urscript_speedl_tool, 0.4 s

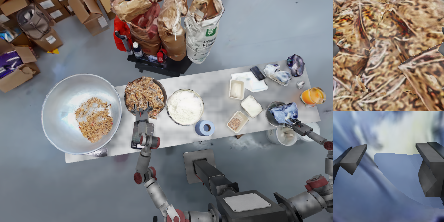R 1020 1362 101, -23 78 58, 93 0 37, 33. L -185 1171 207, -13 64 75, 99 1 17, 81. Camera 1463, 0 99 12, 100 0 0

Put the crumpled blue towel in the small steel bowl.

speedl(in_tool([-0.028, 0.002, 0.036, 0.00, 0.00, -0.01]), a=5) # right
rq_move(95) # right
speedl(in_tool([0.000, 0.000, 0.000, 0.00, 0.00, 0.00]), a=5) # left
rq_move(3) # left
